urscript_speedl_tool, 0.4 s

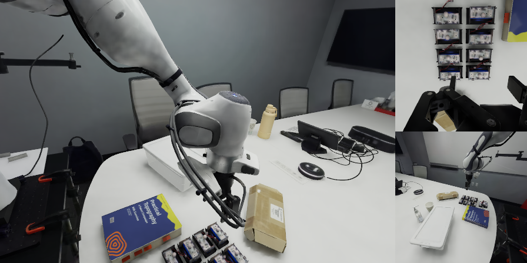R 87 454 402, -1 100 0, -55 0 84, 81. Camera 664, 4 45 89, 100 -8 0

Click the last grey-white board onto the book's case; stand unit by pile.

halt
